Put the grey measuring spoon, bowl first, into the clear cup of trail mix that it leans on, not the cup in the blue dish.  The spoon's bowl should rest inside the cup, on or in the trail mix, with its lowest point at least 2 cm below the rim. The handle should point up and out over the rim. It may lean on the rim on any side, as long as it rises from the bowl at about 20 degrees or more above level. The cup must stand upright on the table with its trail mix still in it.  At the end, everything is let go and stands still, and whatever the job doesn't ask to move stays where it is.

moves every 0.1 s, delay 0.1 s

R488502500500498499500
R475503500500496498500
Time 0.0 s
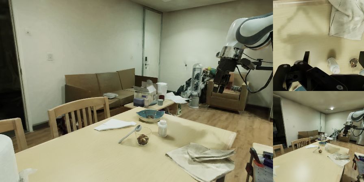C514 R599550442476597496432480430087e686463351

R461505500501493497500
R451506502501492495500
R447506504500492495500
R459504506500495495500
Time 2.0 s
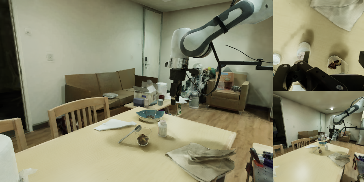C514 R546563441496600494458493410087e641453382

R460511503499492495500
R459512502499491494500
R454513502499490494500
R463510503499492495500
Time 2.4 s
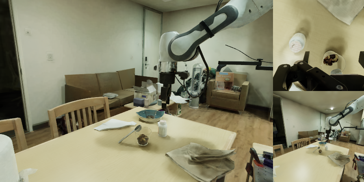C514 R534568441501600495466495406087e628456386

R462512504499491494500
R461513504499490493500
R456514504500488492500
R465511505500491494500
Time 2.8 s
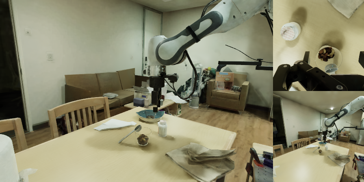C514 R525572441504600494472496404087e618460389

R463514505501490493500
R462515506501489492500
R457516506501487492500
R465512506501490493500
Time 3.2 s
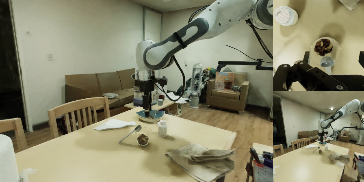C514 R515577440510599495481497402087e608467392

R465514506501490493500
R468513507501489493500
R469512507501489493500
R474509506501491494500
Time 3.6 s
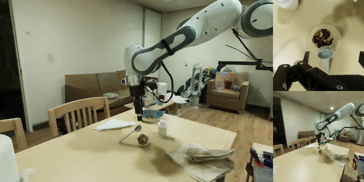C514 R504583441516599497492499400087e597476394

R476507506501492495500
R480505506501493495500
R482503506501494495500
R485502505501494496500
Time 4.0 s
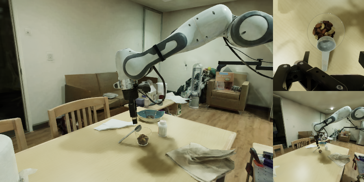C514 R500586441519598499498499400087e591482396

R487502505501495496500
R488501504501495496500
R489501504501495496500
R490501504500495497500
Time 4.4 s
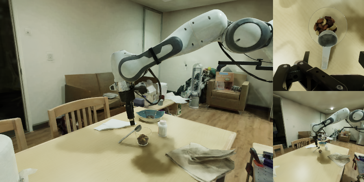C514 R497587441522598500501500400087e588486396

R491500504500496497500
R493499504500497497500
R495498504501498498500
R496497503
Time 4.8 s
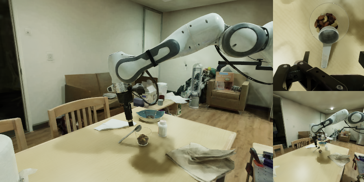C514 R495589441523597500504499400087e586490397

R497496503
R497495503
R498495503
R498496502
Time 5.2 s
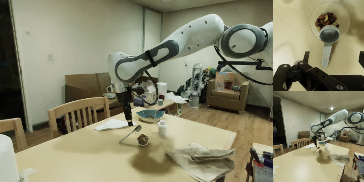C514 R494589442523597501504500400087e586490397

R499498501
hold
hold
hold
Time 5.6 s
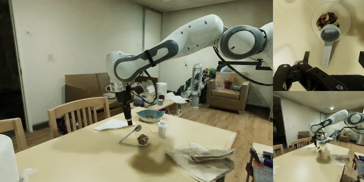C514 R494588442524597502505500400087e585491397

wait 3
R495512501
R490524502499502500500
R486536502499503500500
R485542502500504500500
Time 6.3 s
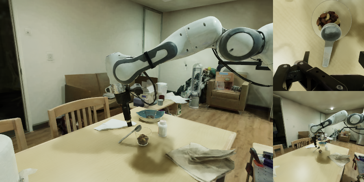C514 R493591442525597501506500400087e584494397

R485541502500505501500
R486532501500505502500
R487525501500505503500
R487519500500504503500
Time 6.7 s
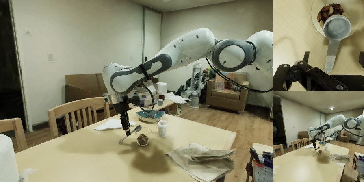C514 R492602443527596501504500400087e580502399

R488516500500504504500
R489515499500504504500
R490513499500504504500
R491513498500504504500
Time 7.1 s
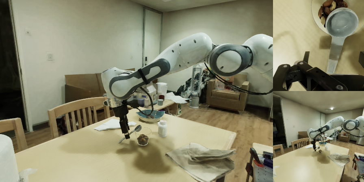C514 R491606443527596501504500400087e579505399

R491512498500504504500
R491511498500503504500
R492510498499503503500
R492508498499503503500
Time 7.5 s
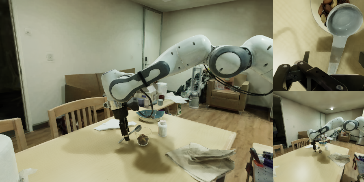C514 R491609443527596501503500400087e578507400

R492505498500503503492
R492503498500503503492
R493502498500503503460
R493502498500503503460
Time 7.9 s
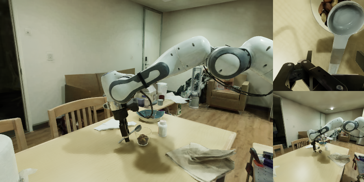C514 R490610443527596501503500400078e578508400

R494503498499503503460
R496502498499502502460
R498502499500501502460
R499501500500501501460
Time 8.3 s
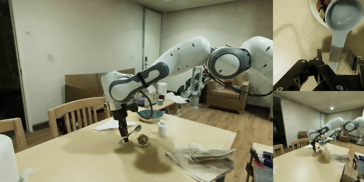C514 R489610443525597500501500400043e578508400

R501500500500501500462
R502500499500500500471
R502500500500500500480
R502500500500500500483
